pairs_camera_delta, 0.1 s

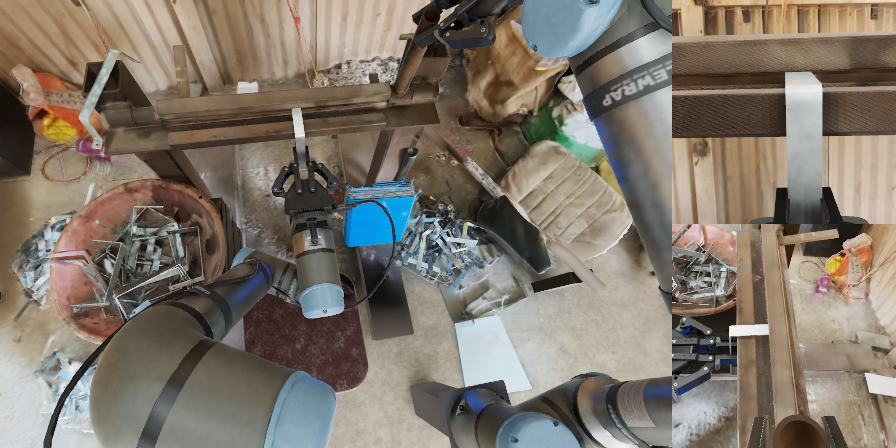R 125 -279 477, -70 14 69, -6 -99 15, 31. L -71 -144 684, -15 -94 31, 99 -12 11, 18. Camera 1286, 6 -34 -94

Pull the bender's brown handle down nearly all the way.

R: position x=+3 y=+17 z=-3 rotation rx=+5.3 ry=-0.7 rz=+0.6 grip=+1 | L: position x=-1 y=-3 z=+3 rotation rx=+2.0 ry=-0.7 rz=-0.2 grip=-18
